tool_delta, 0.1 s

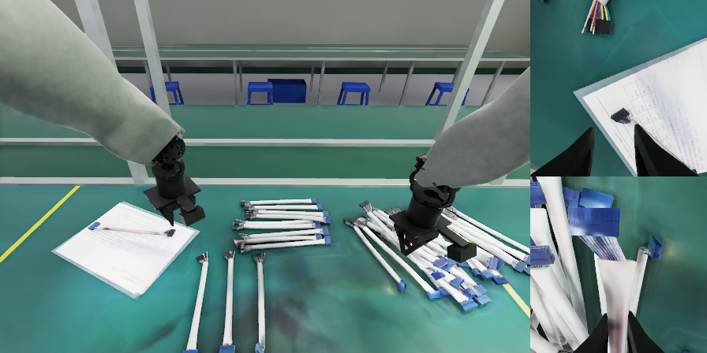R 320 453 405, 1 100 1, -92 1 -39, 14. L -209 425 474, -8 99 10, -75 0 -66, 31. Base. Camera 532, 0 54 84, 100 0 0

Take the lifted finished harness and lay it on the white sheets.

R500500498500500500486 L500500500500500500501
